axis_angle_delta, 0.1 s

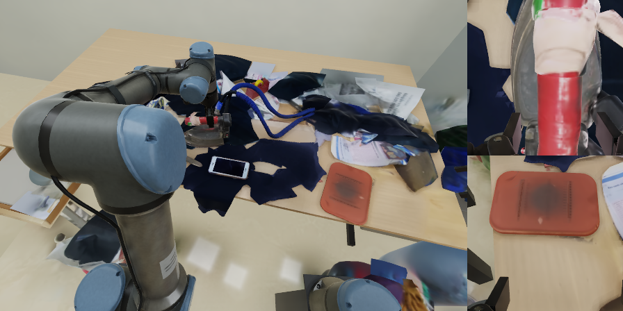R 330 -657 217, 20 58 -79, 94 -34 -1, 87. L 627 129 125, 0 0 -100, 99 16 0, 62. Camera 1 -1 806, 55 3 -83, 5 -100 0

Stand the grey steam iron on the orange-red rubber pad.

right gripper: 8.8
left position: -0.1 0.0 -1.3; rotation: -0.05 0.85 0.52 0.2; gripper: 2.2
